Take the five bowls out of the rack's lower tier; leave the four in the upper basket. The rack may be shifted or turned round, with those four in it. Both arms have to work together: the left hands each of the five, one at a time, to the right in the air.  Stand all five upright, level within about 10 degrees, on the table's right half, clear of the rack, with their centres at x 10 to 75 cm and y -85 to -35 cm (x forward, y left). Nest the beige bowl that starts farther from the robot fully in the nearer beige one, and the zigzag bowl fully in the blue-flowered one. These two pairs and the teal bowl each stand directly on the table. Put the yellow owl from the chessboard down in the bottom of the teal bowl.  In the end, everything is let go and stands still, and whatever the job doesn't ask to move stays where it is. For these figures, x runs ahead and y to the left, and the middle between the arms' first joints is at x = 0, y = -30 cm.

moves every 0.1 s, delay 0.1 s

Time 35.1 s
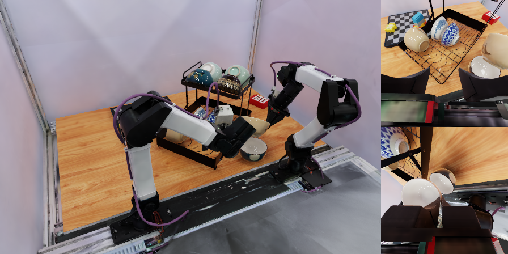C535 R582658477458590506589543486005 L525656459480534592598501521080

R536492523522504489496 L461498525491476491500
R537492522522503488496 L464504522489476492500
R537493523523503487496 L465512519487477493500
R538495522524503487496 L468517518486477494500
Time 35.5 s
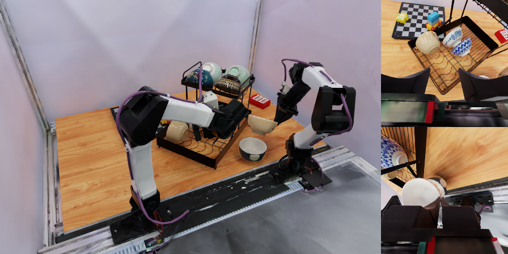C535 R591658481465591521591538485005 L517651468465541584590490542080

R539497522525503486496 L468518516486477494500
R540502519524503486496 L471518515486476493500
R541508517522502486496 L473518515487476493500
R540514516521502486496 L473522515487476493500
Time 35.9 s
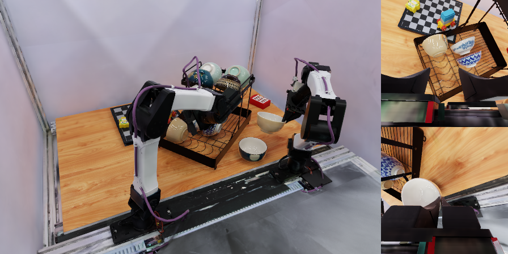C535 R601658485477588541594531486005 L510652476453553571576485563080

R536515517520500487496 L475525512487478494500
R526511517518498490496 L479525507488483495500
R518509517516496492496 L483526503489488498500
R512507517513496494496 L487526501491492499500
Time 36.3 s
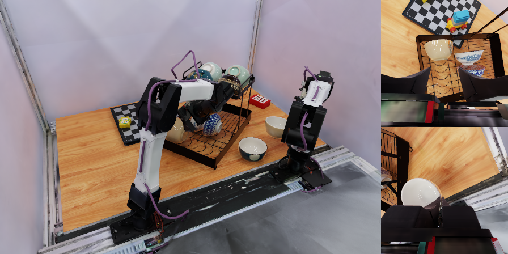C535 R611664486488584553596524484005 L504655483445563555559483579080

R509507515511496495496 L490525502493494500500
R508505514510497495496 L491524503494495501500
R508503513509498496496 L492521504494495502500
R508502513509499496496 L493520504495496502500
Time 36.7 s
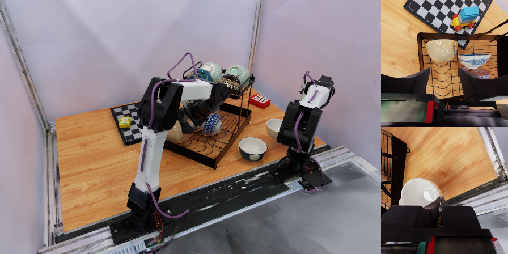C535 R612668487488582555596523487005 L503659484444566550555484582080

R508502512509499496496 L493519505495496502500
R508502512508500496496 L492519503495496502500
R507502511508500497496 L493518504496497502500
R507499511507499497496 L494515503496497502500
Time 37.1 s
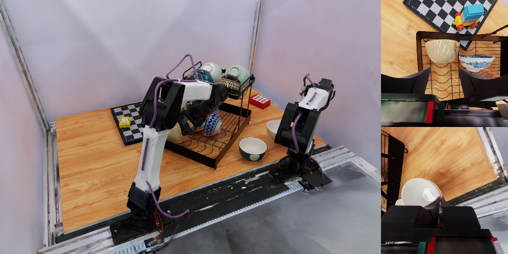C535 R613670487489581557597522487005 L502662485443568547552485584080

R506498511507499497496 L495512502497498502500
R506496511507499497496 L495511501497499502500
R505496510507499497496 L496510502497499502500
R504496510506499498496 L495510501497499503500
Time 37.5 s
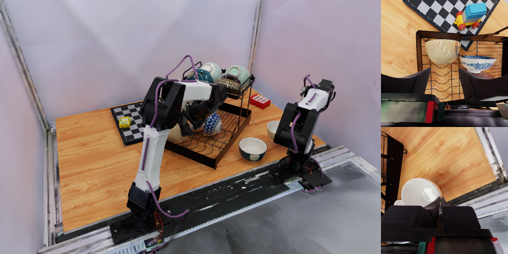C535 R614671488489581558597522488005 L502663485443568547551485584080

R504497509506500498496 L495510500497499503500
R504497509505500498496 L495509501497499503500
R503497506504500498496 L497506501
R502497504 L498502501
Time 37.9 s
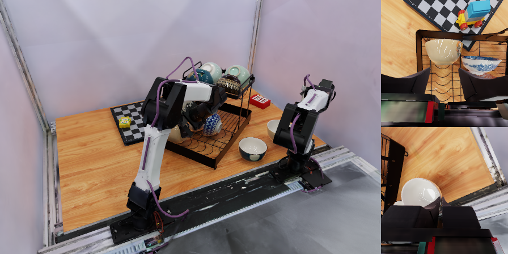C535 R614670489490579561597521489005 L501665485442568545551487585080

R501498502
L499498499
L499498499
L499499499
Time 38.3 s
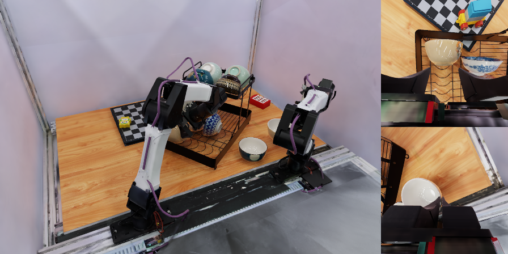C535 R615670490491578562597520490005 L501666486442568544551488585080

L499499499
L499499499
hold
hold
hold
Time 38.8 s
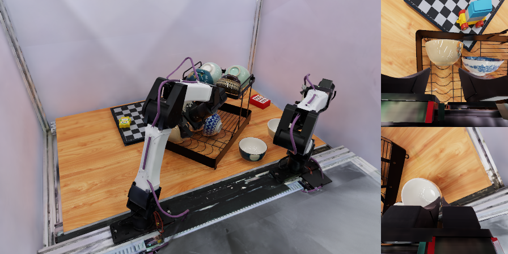C535 R615670490491578562597520490005 L501666486442568544551488585080

hold
R500508499 L498508503
R501513500500499499496 L498515505501500499500
R501518500 L497520506
R502513501500498498496 L496520504
R503509503502498497496 L496521503
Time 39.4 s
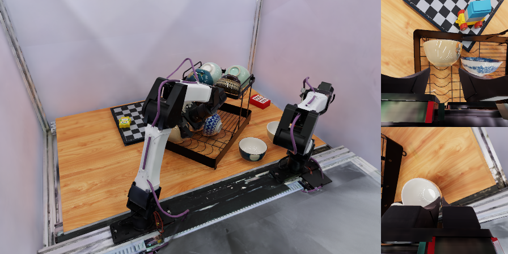C535 R614674489490579561597521489005 L500667487442568545550486585080

R504507504502498497496 L497520503
R503509503502498497496 L497520502
R502509502501498498496 L496520501
R502508502501498498496 L496520501
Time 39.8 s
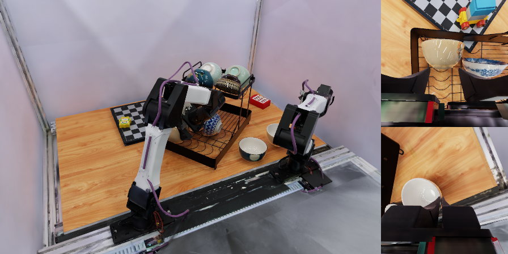C535 R615676490490579561598520491005 L500670488442568545550486586080

R503507502502498497496 L496519501
R502508502501498498496 L496519501
R502506501 L497516500
R502503502 L497513499
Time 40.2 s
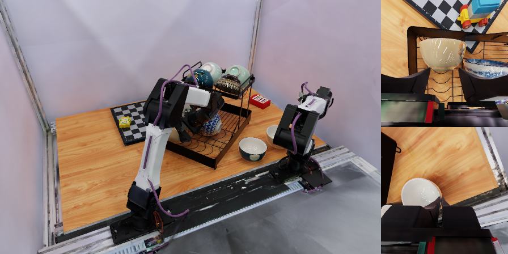C535 R615678490490579561598519492005 L499673489442568545550486586080

R502502502 L498511498
R501502501 L497510498
R501502501 L497510497
R501502500 L497510497
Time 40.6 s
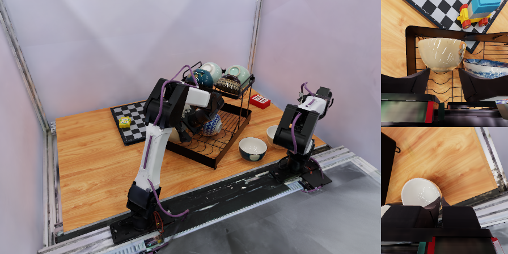C535 R615678490490578561598518493005 L499674489442568545550486585080

L497509497
L499506499
L500503500
hold
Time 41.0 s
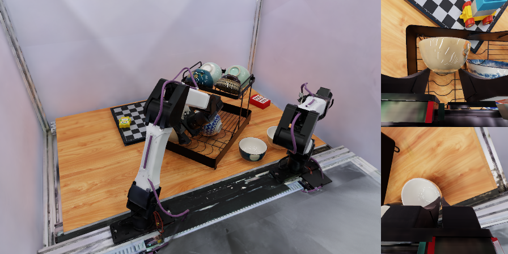C535 R616679490490578562598518493005 L498676488442568544550488585080

hold
hold
hold
R500500500500500500526 L501500499500500499487
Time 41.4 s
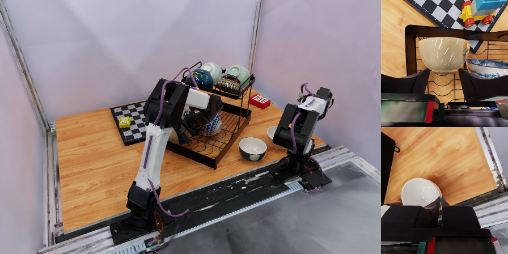C535 R616679490490578562598518493005 L498676488442568544551488585080

R499500500500500500526 L500501499500500499487
R500491501500500500523 L500501499500500499487
R501483500 L500500500500500499495
R502474502 L500498501500500499494
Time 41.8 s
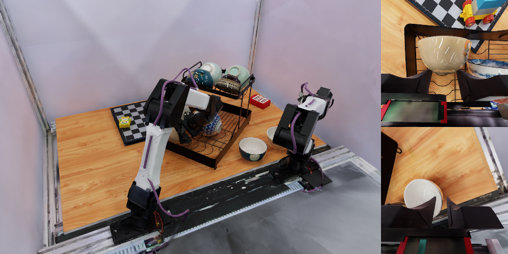C535 R615678491489577563598518494030 L499677488442568544551488585066

R502467505 L499498501
R502470509496501501518 L499497501501500500483
R501475512494501502518 L499497501501500500485
R503484517492502503513 L498493501497499494488
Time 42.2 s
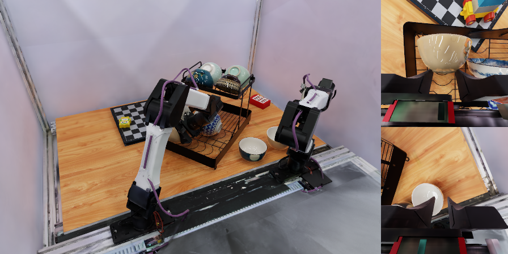C535 R616668495488576564598519496047 L499677488443569544551488585060

R506490520492503503500 L498490501493499488488
R509497523493503502500 L499486501490500481488
R511498528495503500500 L502482501488500477490
R512501531496503498500 L504480500488500476490
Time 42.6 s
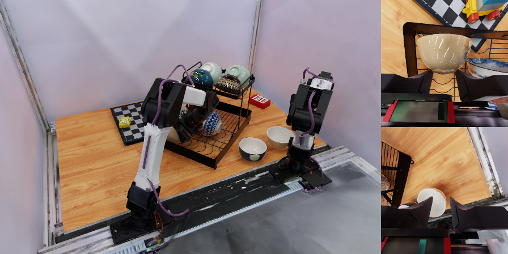C535 R616668500482580557596526495048 L498676488450577539549488587060

R512502533496503498500 L507477499488500476490
R509502530495503499500 L511475497491501481490
R506501528494503500500 L516474495494502486490
R497497518492502501500 L519472494497503491490
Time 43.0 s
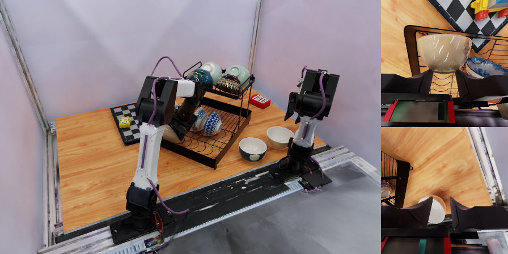C535 R616671508478583552595530493048 L497673489465590527544490589060

R491493510490502502500 L519470494499503494490
R485490499488502502500 L518459493505506499490
R482489490486503503500 L518449491510510503490
R486493486487503502500 L517452491511510504490
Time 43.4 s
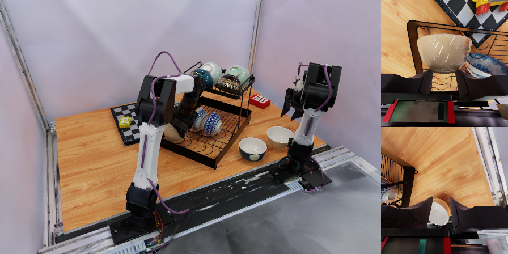C535 R613669513473584547594534493048 L499668487470592524545492589060

R485493481485503502500 L514448490515515506490
R484491478484503502500 L508450490517517508490
R480488476484502503500 L505456487517520509490
R478487474484502503500 L507458487519523509490
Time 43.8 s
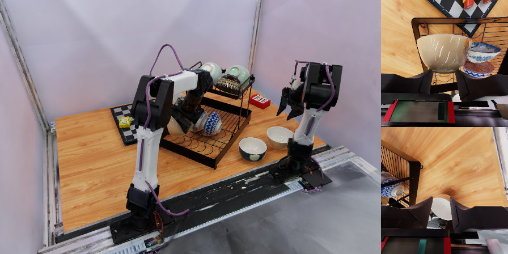C535 R607667510469587539592538490048 L502658481470589535557488581060

R478487472484502503500 L509460491520524508490
R477486471484502503500 L510461494521524508490
R478484471485502502500 L513462497522524507490
R478482470486502502500 L515464498522525506490
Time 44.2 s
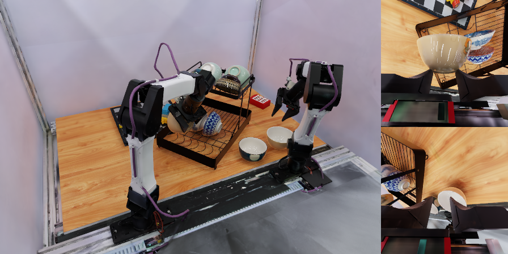C535 R599665504463589527590541485048 L503652474474582551575485564060

R478481470487502502500 L519468498523525505490
R478480470487502502500 L522469499523525504490
R478480470487501503500 L527471500524524503490
R477480470487501503500 L530472501525524502490
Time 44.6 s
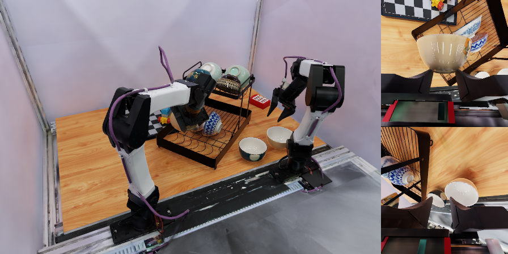C535 R592661498460590518588543481048 L505649468483574565590484541060

R477480469487501503500 L534474502526524500490
R477479469487502503500 L536475502526524499490
R478479468488502503500 L540475503526523497490
R478479469488502503500 L544474503526524496490
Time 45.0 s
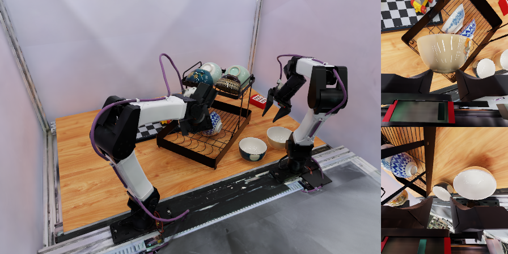C535 R585657491456589509586545477048 L510651464497565576598486516060

R478479468488502503500 L547475503527524494490
R478479469487502503500 L550475502527525493490
R479479469487502503500 L553475501526526491490
R479479469488502503500 L557473500526526490490
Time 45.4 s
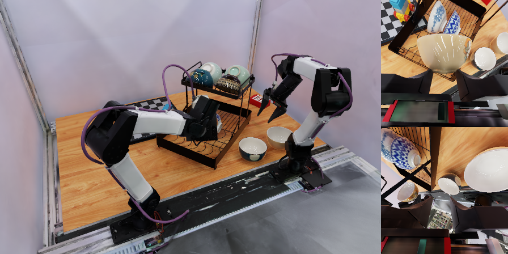C535 R578653484451587501584547474048 L517656461513554583599490491060

R479479469488502503500 L560473499526527489490
R479479469488502502500 L562474498526527488490
R480479469488502502500 L564479497526528488490
R481480470488502502500 L563480495525528488490
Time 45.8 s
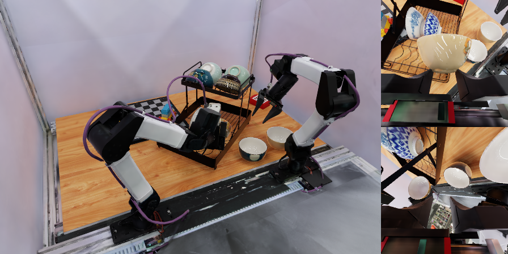C535 R570649477447585493582549470048 L527660459532543584594494467060

R488484477491503501500 L552472498522522487490
R489495479493503500500 L541461500518515485490
R490504480495503498500 L531453503515509484490
R490511479497501498500 L526455502513506484490
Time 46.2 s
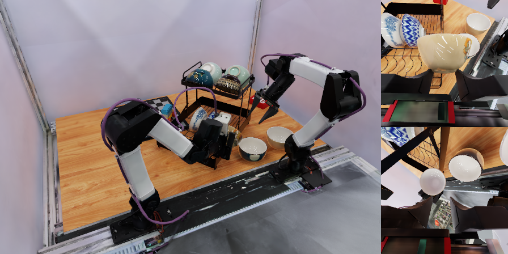C535 R565646472444582488580549466048 L535665458546536581587499451060

R494511484497502497500 L523461501510506486490
R496511489498503497500 L522464500509505487490
R497510492499503497500 L519467500508504488490
R497512490499502496500 L515471502507503490490
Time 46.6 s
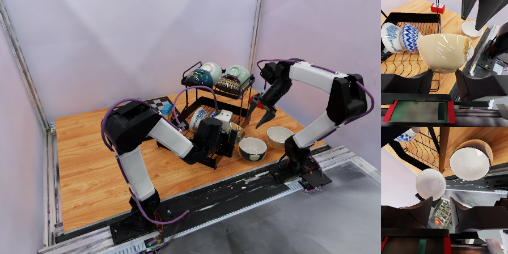C535 R562648468443581486580550466048 L538662458550531581586498448060

R498511491499502496500 L510475504506501491490
R499510493500502496500 L507479505505500493490
R500511494500502495500 L504483505504500495490
R501511493500501495500 L503488504502499497490
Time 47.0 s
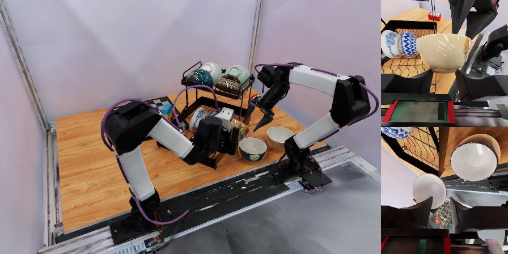C535 R559650465443581485579550465048 L541657458553524581584495446060

R502511494500501495500 L501493502
R504509496501502495500 L499497501
R505508498501502495500
R506506498501501495500 L498502499
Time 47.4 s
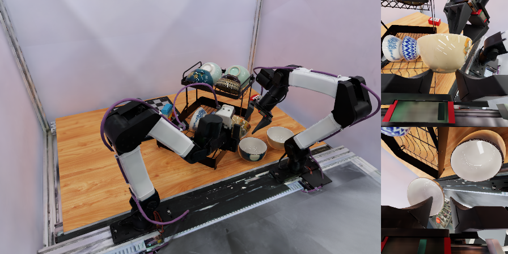C535 R558651464442580485579550464048 L542654459554521581584493446060

R506506498501501494500 L499503499
R506507497500501494500 L499504499
R506507497500501494500 L499505499
R506506497500501495500 L499504499
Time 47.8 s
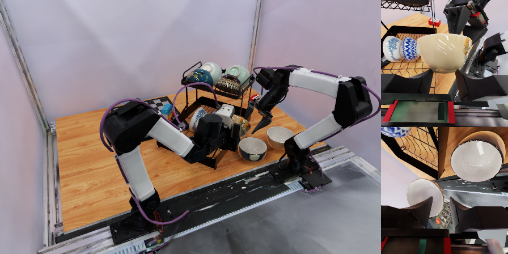C535 R558652464443581486579549464048 L542654459554521582584493446060

R506504498500501496500 L499504500
R504502497 L499504500
R503501497 L499502500
R501500498
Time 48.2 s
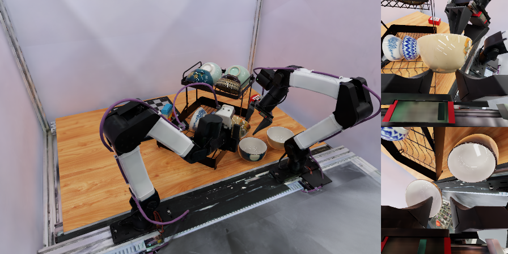C535 R559653464446583487580547464048 L542655459554522581584494446060

R501500499
hold
hold
hold
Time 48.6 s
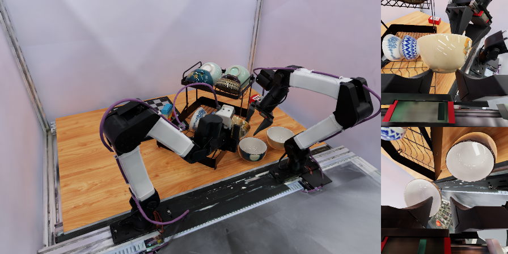C535 R560653463446583487581546464048 L542655458554522581584494446060

hold
R499499500500499501460
R499499500500499501460
R499499500500500501465
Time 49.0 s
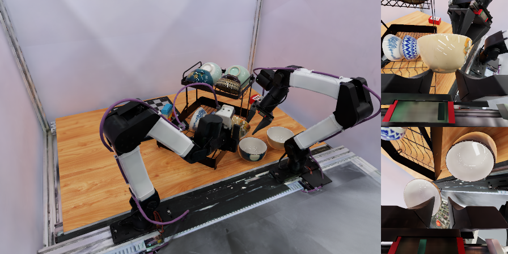C535 R560653463446583486581546464022 L541655459554522581584494446060

R499499500500500501493
hold
hold
hold
L500500501500500499521
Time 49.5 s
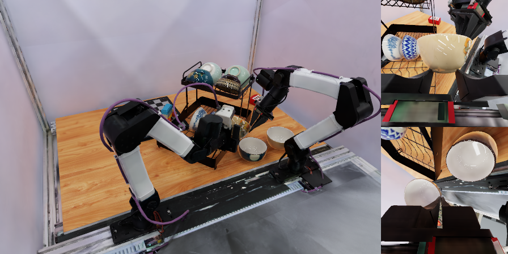C535 R560653463446583486581546464005 L542655458554522581584494446060

L500500500500500499521
L500500500500500500518
L499505499
L498507499
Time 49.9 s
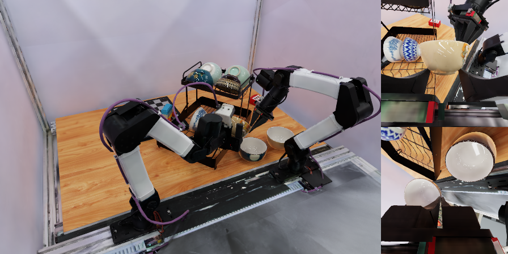C535 R560653463447584486581546464005 L542653459554520582584493446080

L499507499
L499507498
L489510488498501501500
L477513479497501500500
L473515475497501499500
R511499506505500497497 L465518483493502496500
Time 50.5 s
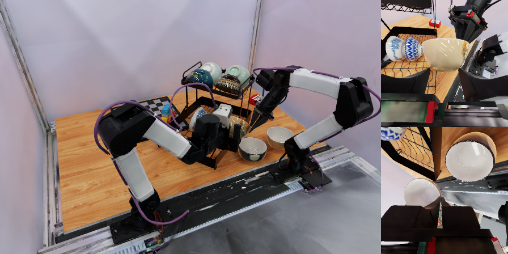C535 R560653463447583486581546464005 L539652457554518582584492446080

R522499512511501494497 L462520495489503494500
R526499513512501493497 L465523501487504495500
R531497516516500491497 L468522510485505493471
R534496516517499490497 L477522513483509492471
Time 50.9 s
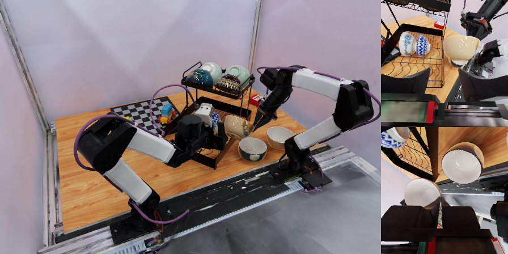C535 R565654466449586492582545465005 L527650458554515583584482449076

R532495517516499490497 L481525513483510493479
R534495518518499489497 L484522515482511492500
R536495517518499488497 L489516517483513490500
R534495516517499488497 L491509518485512489500
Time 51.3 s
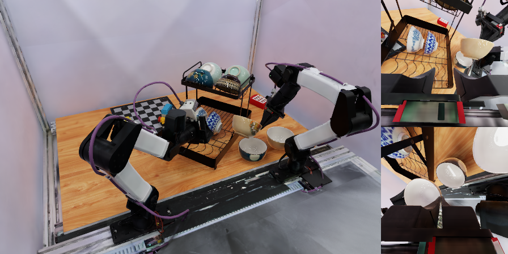C535 R574654471457590507585543470005 L517654467557520580580466451051

R537493517517499487497 L490506521485511487500
R539493518518498487497 L491506520485512486500
R537493518516499488497 L491505519486511487500
R539492518517498487497 L489503522486510486500
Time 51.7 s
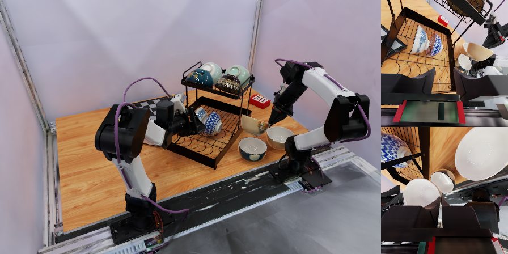C535 R585654476466591522588540473005 L510654477562523575574451454051

R539490517518497486497 L488502523486511484500
R537490516516498487497 L489503521487510485500
R539489517517498487497 L486505524486509484500
R540488518517497486497 L487505523485510483500
